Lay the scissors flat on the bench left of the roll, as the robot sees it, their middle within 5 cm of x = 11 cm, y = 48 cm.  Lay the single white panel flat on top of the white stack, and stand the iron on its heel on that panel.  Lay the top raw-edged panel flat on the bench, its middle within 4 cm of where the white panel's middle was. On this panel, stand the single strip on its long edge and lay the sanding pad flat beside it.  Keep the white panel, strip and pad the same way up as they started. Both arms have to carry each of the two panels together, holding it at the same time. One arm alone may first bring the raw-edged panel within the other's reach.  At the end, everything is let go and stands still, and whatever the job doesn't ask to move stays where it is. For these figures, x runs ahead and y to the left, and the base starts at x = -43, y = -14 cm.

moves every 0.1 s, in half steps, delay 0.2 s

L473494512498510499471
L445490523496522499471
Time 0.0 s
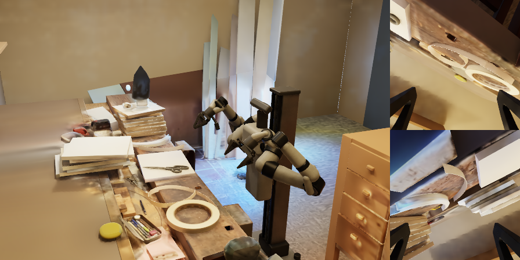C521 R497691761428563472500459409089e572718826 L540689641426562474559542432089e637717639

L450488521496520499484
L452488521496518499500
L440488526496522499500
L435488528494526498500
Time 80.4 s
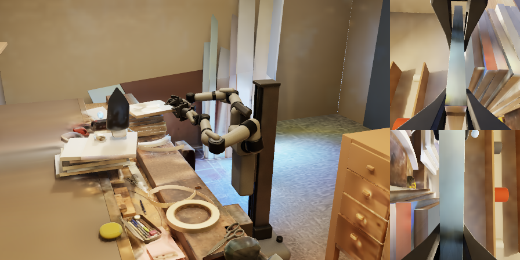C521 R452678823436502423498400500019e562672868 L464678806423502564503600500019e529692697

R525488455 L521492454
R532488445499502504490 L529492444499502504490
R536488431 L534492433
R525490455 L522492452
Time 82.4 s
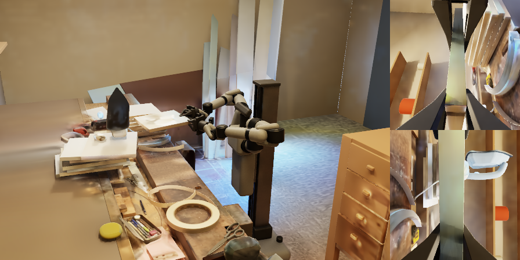C521 R478681769434502425497400499019e568673868 L490680752426502567503600501018e601671682

R522498452498494506490 L524502453498492506490
R527506441498492506490 L528510444499490504490
R532510430499490504490 L535514435499488504490
R524500453498492506490 L523504455498492506490
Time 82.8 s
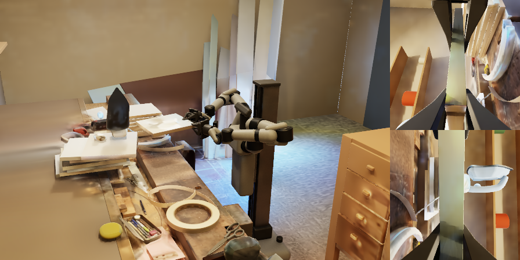C521 R483684756438502422497400499019e559670865 L496683740422501563503600501018e613672688

R521506454498490506490 L523510456497490503490e543526525
R522516444497486503490 L527520449497486503490e552534529
R525520432495482505490 L532520445495484505490
R517506453496488505490e459482468 L522508458495488505490
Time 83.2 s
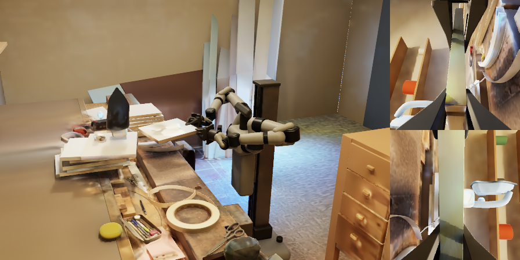C521 R487688748442503418496400499019e550667861 L501688732419501558503600502019e622675693

R517508453498486506490e453490468 L522514458497486503490
R520514443498482506490 L526522451497484503490
R525524432496480505490 L529530442497480503490
R517514453496486505490 L520518460497486503490e533540522
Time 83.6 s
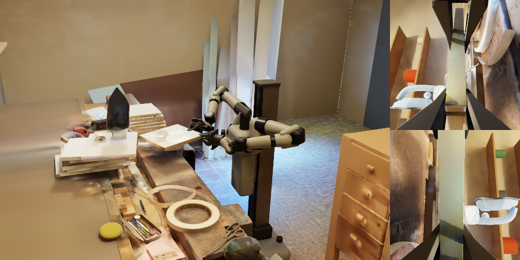C521 R490693737451503413497400499019e538667856 L506692724413501550502600501019e630680698

R517516455497486503490 L520518460497486503490e532546519
R518516443496482505490 L522518452496484505490
R521520431495480505490 L526524443497480503490
R518512451497486503490 L520516458497486503490
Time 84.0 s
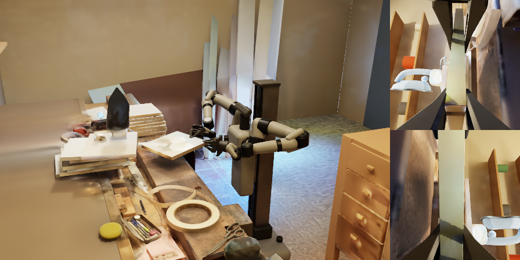C521 R494699725461502408497400499019e522672849 L511699714408501539502600501019e637686704

R516518457497488503490 L517524463497490503490
R516530452496488505490 L516536459497488503490e516538511
R519536449497488503490e437564459 L518542457498488501490e516540511
R513516470495492503490e459552482 L510518474498494501490
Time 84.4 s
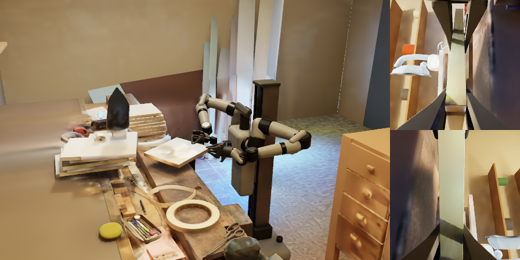C521 R496705718468502405498400499019e513677843 L514705707405501532501600501019e640689708

R508508479495496503490 L505512481495496503490
R507514481496498505490 L505520481497496503490
R510520480e473550484 L506524479
R507514483497496503490e475558493 L504520485
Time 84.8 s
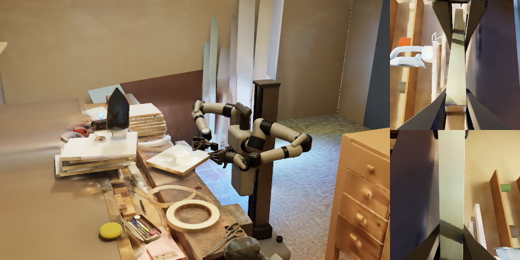C521 R498711713471502404497400498019e505687839 L516711703404501529502600502019e641693708

R506504487 L501510488e501516496
R505502491 L501506490e503518497
R505502491 L501504490
R507506491e488542497 L503508490
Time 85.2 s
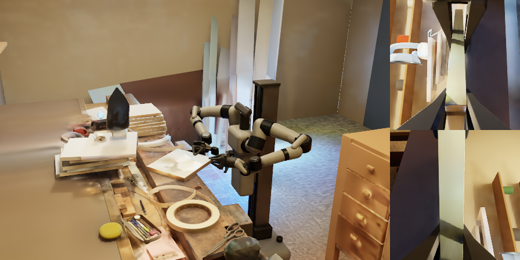C521 R498715711472502404498400498019e502694838 L517715701404501528502600502019e641694708

R507506491e488550499 L503512490
R505506491 L501512490
R504506493 L501510490
R505502495 L500506492
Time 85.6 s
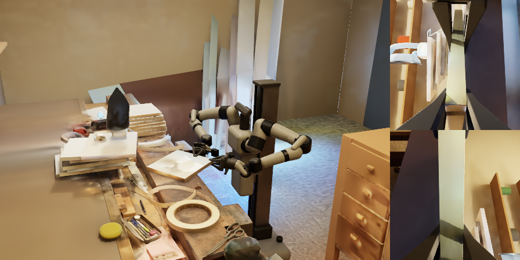C521 R499716710472501404499400500019e501699837 L517716700404501529501600500019e640694707

R505502495e496518499 L502506494
R503502497e496518499 L502506494
R503500497 L502504494
R503500497 L501504496
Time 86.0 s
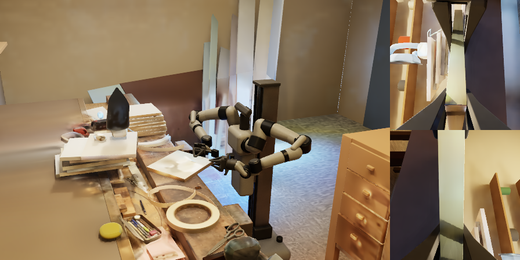C521 R499717710472500404500400500019e500701837 L517717700404501529501600500019e640694706

R503500497 L499504496
R503500497 L499504496
L501502496
L501502496
hold
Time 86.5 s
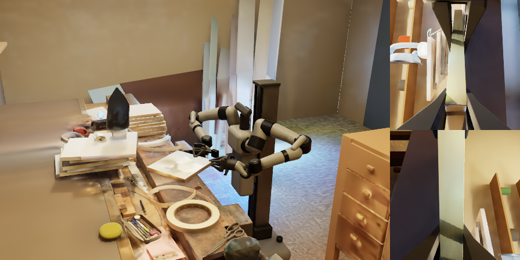C521 R499717709472500404500400500019e500702837 L517717700404500529500600500018e640694706

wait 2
R502500501498500499518 L501502498500500500517
R502500501498500499518 L500502500500500500517
R502500501500500500515 L500502500500500500515
R493504502 L500502500
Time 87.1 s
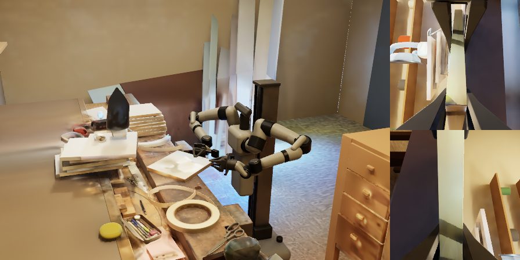C521 R500716709473500404499400500033e500702837 L517717700404500529500600500032e640694706

R493504504
R495504503
R495504503
R514504516500496500500 L521502498500496500500
R530504533500492500500 L544502500500492500500
R537502538502488501500 L557502497501488498500
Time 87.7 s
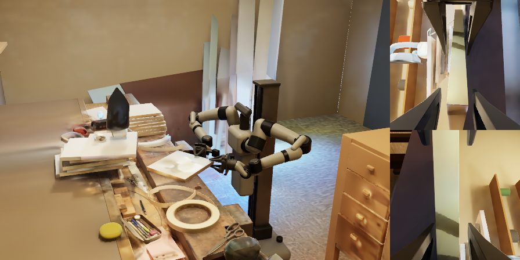C521 R500716710474500404499400500034e501701838 L519716700404500528500600500033e642696710

R532500534506488500500e527488545 L558506494499486496500
R516496517520488497500e527474537 L524502480497492482500e515510542
R505498504533486495500 L490500468494498469500e493472481
R499490498534486497500 L470492467491504464500
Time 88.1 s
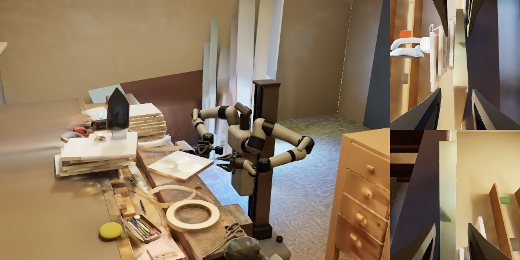C521 R508716715484506402498400494034e505697845 L528717699402506521505600499033e647699720

R502492499534484497500 L466502465493506460500
R501494498536484498500e522434496 L464504465491504458500
R492496498537486500500e522430488 L465502463491504460500
R487490496532488503500 L462502466492504462500
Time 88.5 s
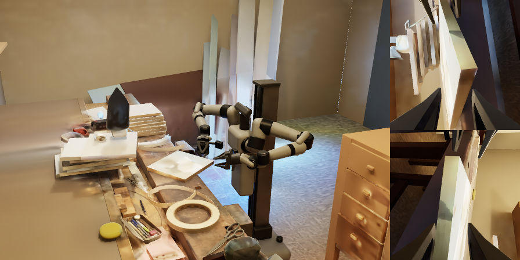C521 R509714714497531405497405469034e508688847 L522713692408531523530595491033e642690713

R487490494528488504500 L460504466493502465500
R471500494516492501500 L452508480497502480500
R454502495506498500500e494496486 L445510488500500492500
R443506494e491502487 L441510496
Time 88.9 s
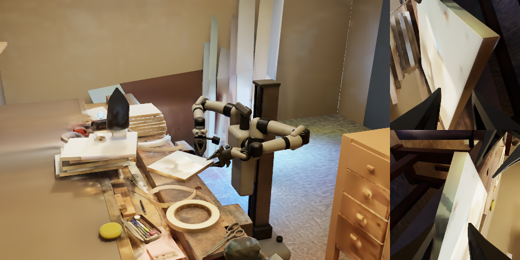C521 R505712714503548412503412452034e510680844 L513712686417551523549586485034e634681702

R445504495 L443502496
R468504495 L463500498
R474504497 L470502498
R474504495 L468500495
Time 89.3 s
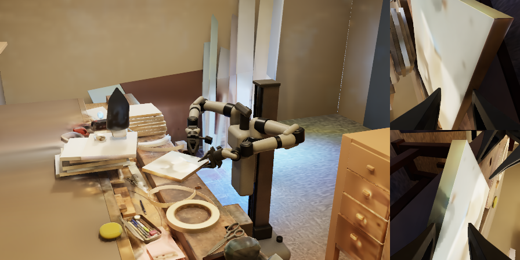C521 R495712713502549413502413451034e508681842 L503713685418553523551585485034e625676695

R468504495 L466500496
R474506497 L471502498
R486506498 L482500497
R490506497 L486500498
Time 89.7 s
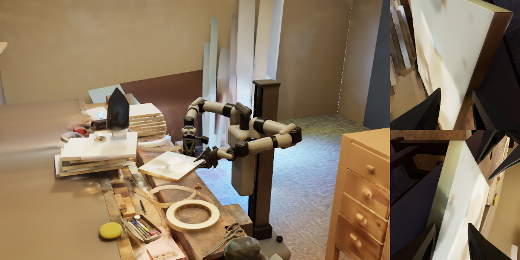C521 R490712713503548413501413452034e507682841 L499713684418553523551585486034e622675693

R487504496 L484500498
R482504497 L480500496
R482504497 L482500497
R484504498 L482500497
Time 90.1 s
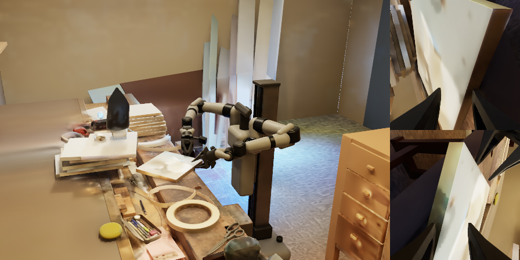C521 R488712712503548413501413452034e506682841 L496713684418553523551585486034e619675691

R488504499 L485500496
R492504498 L490500497
R498504499e494512500 L495500496
R498504499e494512500 L497500497
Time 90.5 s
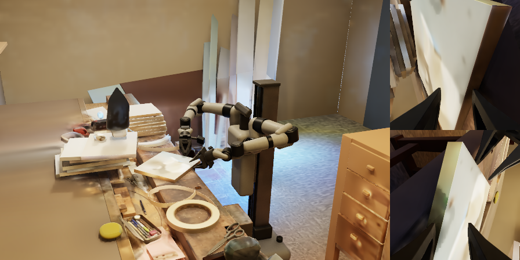C521 R486712712503548413501413452034e505683840 L494713684418553523551585485034e617674690

R501506498 L497500497
R501504498 L497500497
hold
hold
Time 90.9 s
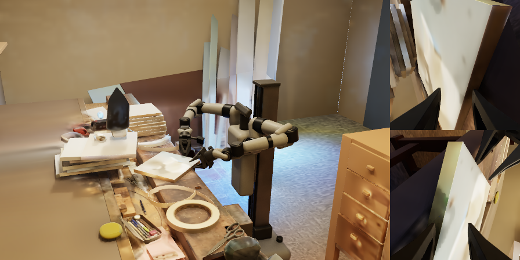C521 R486712712503549413501413451034e505684840 L494713684418553523551585486034e617674690

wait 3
R500486521 L507496498
R501470540 L514492496
R502452552502502499500 L522492496
R504444551507504498500 L526492495
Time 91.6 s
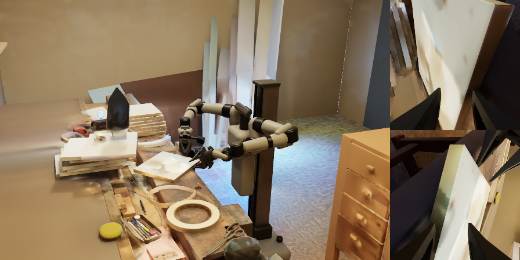C521 R486711715504549413502413451034e507683842 L494712683417552523550586487034e618674690

R508452538 L523496498
R499472548509504496500e530490532 L521498500498502499500
R493488567515506492500e535494539 L520498502
R486494579517508490500 L523500500
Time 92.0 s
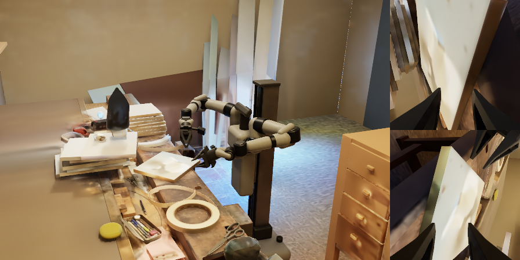C521 R487701723503554416499416446034e514678849 L498710682417551522549586487034e621675692

R488498551510506495500 L518504503
R491492547509506496500 L517504505
R492488562514506496500 L521506506498504499500
R486486579516510496500 L524504503
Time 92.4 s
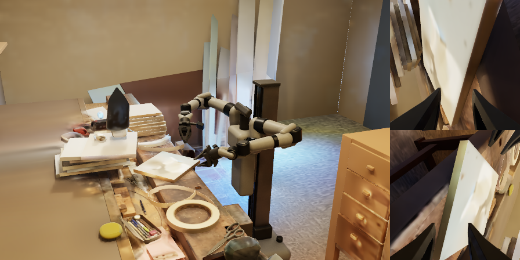C521 R486702735503562422493422438034e521676855 L500709681416550522549586487034e623675694

R488488551509508498500 L518506503
R488490551508510500500 L517502505
R490488564513510499500 L521504506496502499500
R487486580517514499500e550494529 L526504503
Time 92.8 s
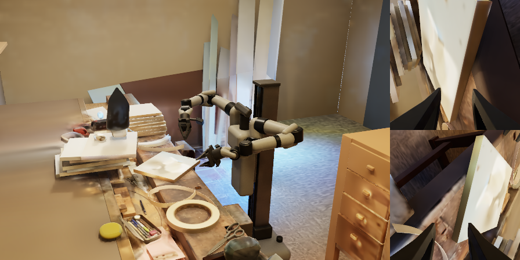C521 R484700746501569428488428431034e528673859 L503709680416550522548587487034e625676695

R492490550511508499500e528500518 L519508506
R496498549509508498500 L518508503
R496504565515512498500 L522510504495504496500
R491494581516516501500 L527508501495504496500
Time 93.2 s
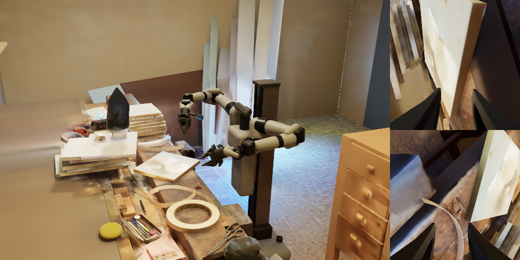C521 R483698758497576435484435426034e536671863 L506708680415549521547587486034e628677697

R496492549508508500500 L520508504
R499496548510508501500 L518508503495502496500
R498496564516514503500 L522510502493502496500
R494490579517518505500 L525508501493502496500
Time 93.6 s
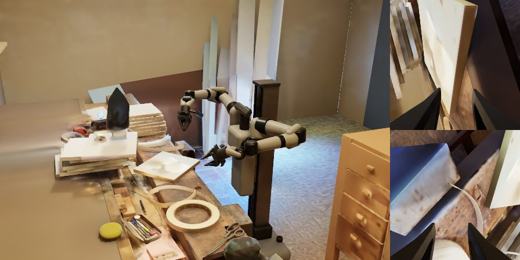C521 R482698769492582443479443421034e543670865 L509708679416550521547587484034e630678699

R498494549510510503500 L518510503497502495500
R503498547512510503500 L518510503495504494500
R505498564518514503500 L520510502491504493500
R502494567517516505500 L521508498491502493500
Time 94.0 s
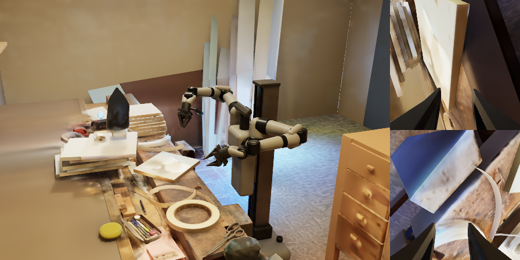C521 R481697781485587453473451417034e551669866 L512708679416551520548586481034e632679700

R504498566521518506500 L520506495488502492500e507494510
R511500572527520508500 L520510497486504490500e504492509
R509498548517512507500 L516518501493504490500
R511500541519512506500 L513522498489504487500
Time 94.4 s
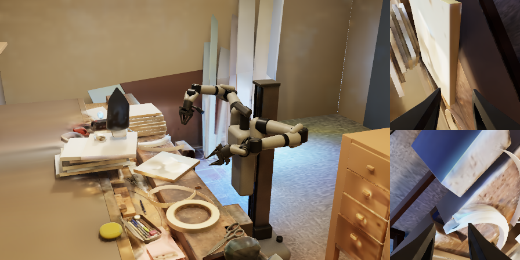C521 R482697795477593471464464414034e558668867 L515706678418554517549583474034e633678702

R518506545526514505500 L512516495485506485500
R516504532518510503500 L509512496489504488500
R519504522518510501500 L506516493488504484500
R524508519525512501500 L503518490485506481500
